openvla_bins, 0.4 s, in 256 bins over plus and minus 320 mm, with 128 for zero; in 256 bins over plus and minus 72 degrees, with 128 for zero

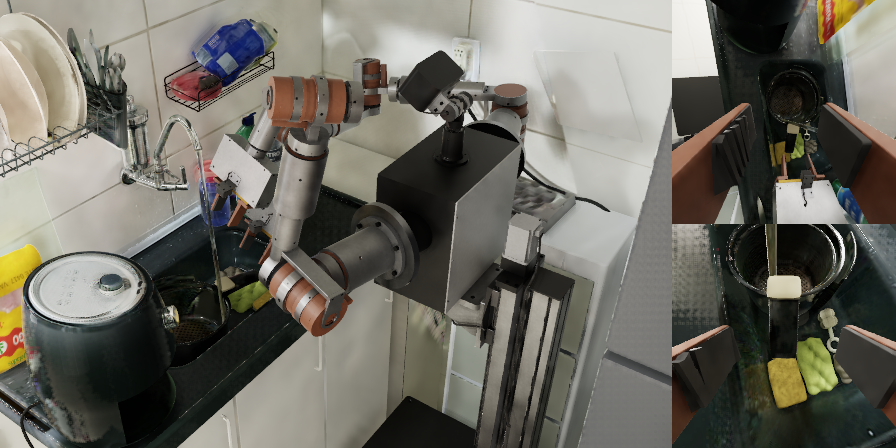R -192 67 1854, -48 87 14, -62 -45 64, 72. L -225 -23 1594, -45 81 38, -69 -59 43, 45. Camera 1168, 0 -83 -56

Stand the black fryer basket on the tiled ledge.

115 147 131 127 129 129 255 128 128 128 128 128 128 156
